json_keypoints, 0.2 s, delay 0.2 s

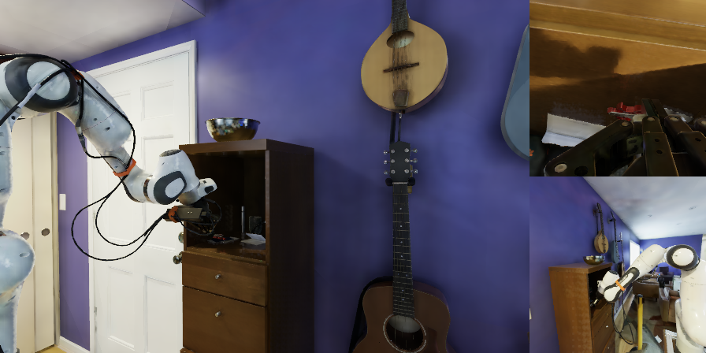R 628 25 274, 55 4 -83, -18 98 -7, 2. Camera -151 -720 494, 84 55 -1, 55 -84 0
{"arm": {"points": [561.1, 19.7, 373.4, 629.6, 14.0, 274.5, 625.5, 36.0, 272.9]}}

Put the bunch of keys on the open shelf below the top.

{"arm": {"points": [560.4, 18.2, 340.0, 631.3, 13.4, 242.8, 627.7, 33.3, 241.3]}}
